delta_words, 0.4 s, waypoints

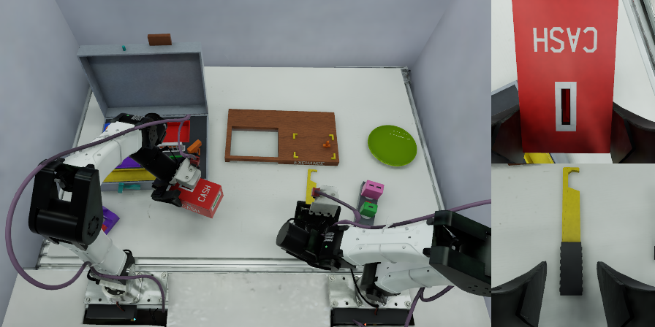R 183 912 350, 13 49 86, 99 0 -15, 55. L -155 856 396, 64 73 -26, -38 0 -93, 72. Camera 976, 0 87 49, 100 0 0

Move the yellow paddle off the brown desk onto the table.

R right 2 down 42 away 18 tipnear 1 open 1 L right 0 tipaway 0 close 13
